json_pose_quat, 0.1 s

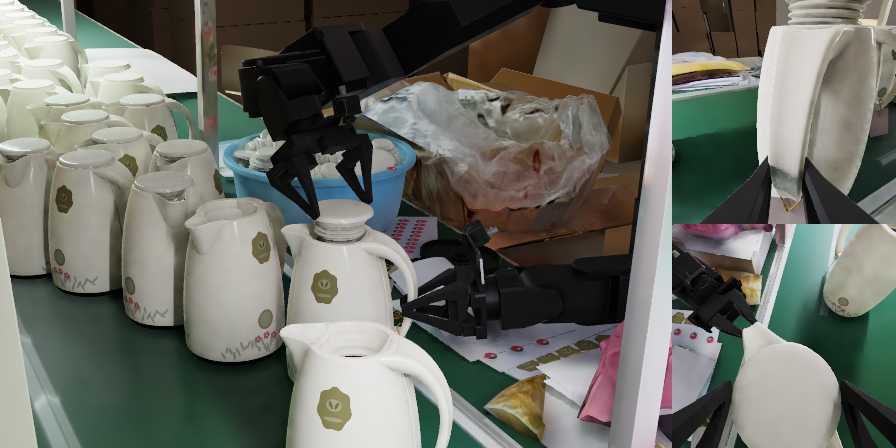R 498 6 247, -14 64 -76, 97 22 2, 84. L 433 76 119, 90 -43 -9, -43 -90 0, 21. Camera 1036 1059 664, -42 -83 -35, -89 45 0
{"right": {"position": [0.498, 0.006, 0.247], "rotation": [0.269, -0.581, -0.735, -0.223], "gripper": 0.084}, "left": {"position": [0.433, 0.076, 0.119], "rotation": [0.150, 0.720, -0.163, 0.658], "gripper": 0.021}}

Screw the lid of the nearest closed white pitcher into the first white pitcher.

{"right": {"position": [0.498, 0.003, 0.232], "rotation": [0.266, -0.587, -0.734, -0.213], "gripper": 0.044}, "left": {"gripper": 0.000}}
